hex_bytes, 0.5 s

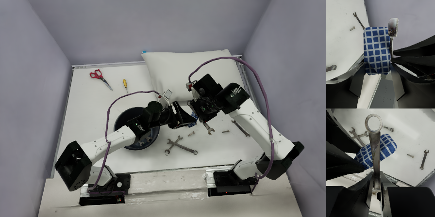R 158 707 331, -20 93 30, 83 0 56, 13. L 109 737 333, 89 28 36, 33 -94 -11, 52. Camera 969, -1 88 47, 100 1 0

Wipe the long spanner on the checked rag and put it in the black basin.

7EF7FF7FF800800800FFF5C481C85C7C16D584DDCE
